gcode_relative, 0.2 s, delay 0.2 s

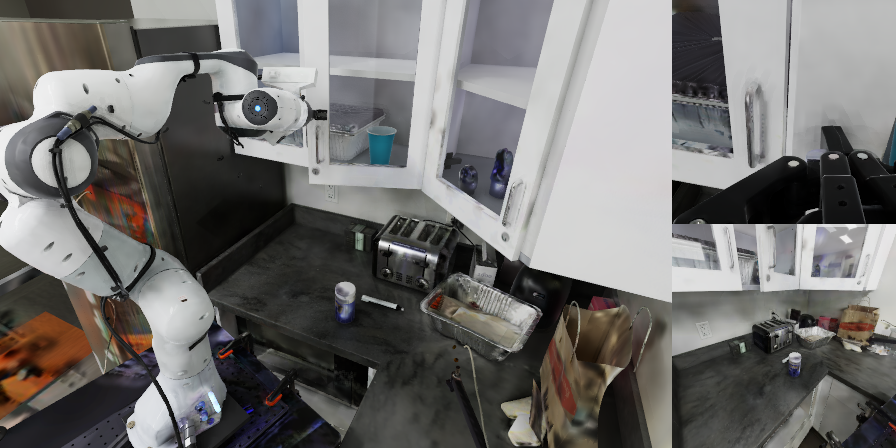R 543 126 676, 86 43 -26, 45 -89 2, 0. Camera -224 -656 943, 65 58 -49, 67 -74 0

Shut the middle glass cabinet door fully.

G91 G1 X15.1 Y7.7 Z-0.2 A-0.2 B0.1 C-1.1 S0.0
